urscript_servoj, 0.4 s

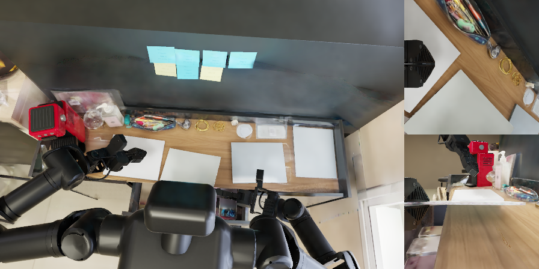R joints 38 -51 0 -119 -103 47 20, 192 -83 62, 16 96 -25, -4 -25 -97, 4. L joints 59 75 41 -144 60 43 -8, 318 205 100, 39 -47 -79, -77 -64 0, 0. Camera 19 -48 1214, 34 1 -94, 8 -100 2
servoj([0.6686, -0.8938, -0.0012, -2.0762, -1.8023, 0.8254, 0.3415]) # right
rq_move(246) # right
servoj([1.0292, 1.3121, 0.7075, -2.5100, 1.0551, 0.7546, -0.1447]) # left
rq_move(255) # left

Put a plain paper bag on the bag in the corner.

servoj([0.7713, -0.9031, -0.0992, -2.0802, -1.8266, 0.8148, 0.4015]) # right
rq_move(255) # right
servoj([1.0626, 1.2843, 0.6870, -2.4792, 0.9505, 0.6491, -0.2451]) # left
